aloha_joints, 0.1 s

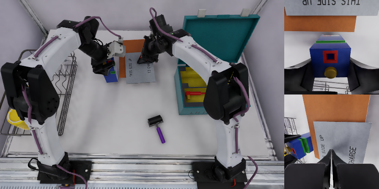R joints 27 130 113 -37 -17 38, 460 15 115, 37 53 -76, 3 -83 -56, 0. L joints -12 122 107 -64 26 69, 427 164 105, 7 -47 -88, -99 -10 -2, 60. Camera -1 0 728, 43 0 -90, 1 -100 0
[-0.218, 2.127, 1.872, -1.120, 0.457, 1.212, 0.69, 0.474, 2.264, 1.970, -0.640, -0.296, 0.668, 0.00]

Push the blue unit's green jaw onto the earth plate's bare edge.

[-0.229, 2.162, 1.851, -1.086, 0.451, 1.192, 0.46, 0.474, 2.284, 1.979, -0.670, -0.296, 0.668, 0.00]
